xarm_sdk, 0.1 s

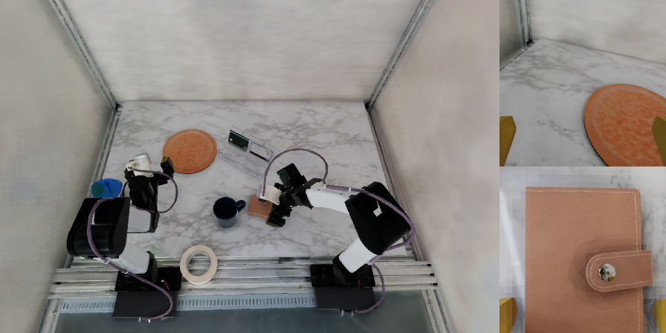R 237 -92 19, 12 45 -88, 97 -24 1, 92. L 370 330 128, 97 15 -17, 18 -97 14, 93. Camera -160 16 970, 51 -3 -86, -2 -100 2
right.set_servo_cartesian([237.1, -91.8, 18.7, 179.3, -27.9, 76.5])
right.set_gripper_position(839)
left.set_servo_cartesian([369.9, 330.3, 128.0, 139.5, -77.2, 50.1])
left.set_gripper_position(850)

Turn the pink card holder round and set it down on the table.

right.set_servo_cartesian([237.1, -91.5, 18.6, 179.7, -27.7, 76.7])
right.set_gripper_position(798)
left.set_servo_cartesian([369.9, 330.4, 128.2, 139.4, -77.3, 50.2])
left.set_gripper_position(801)
